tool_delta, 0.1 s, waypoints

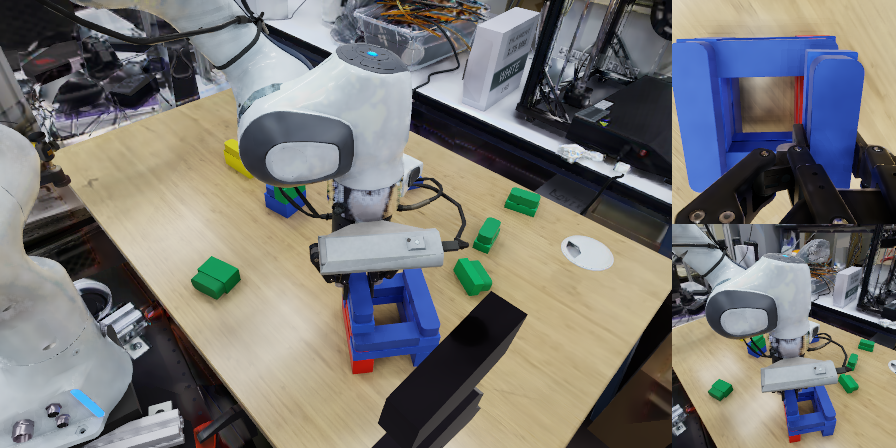R 31 509 416, -1 100 -1, -100 -1 -10, 31. Camera 624, 0 68 74, 100 0 0

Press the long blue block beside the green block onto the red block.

R508500505501499497469
